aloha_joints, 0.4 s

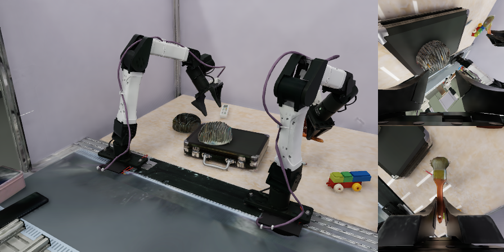R joints -19 85 67 -60 -35 -64, 291 -327 145, 35 49 -80, 77 -64 -6, 18. L joints -24 103 86 -55 36 -33, 289 60 172, 0 -63 -78, 7 -78 63, 71. Camera -836 -459 670, 79 44 -42, 49 -87 0
[-0.416, 1.794, 1.493, -0.968, 0.620, -0.573, 0.76, -0.326, 1.482, 1.163, -1.051, -0.611, -1.123, 0.19]

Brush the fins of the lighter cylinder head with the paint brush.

[-0.402, 1.805, 1.477, -0.940, 0.705, -0.487, 0.75, -0.267, 1.470, 1.263, -1.216, -0.599, -1.311, 0.00]
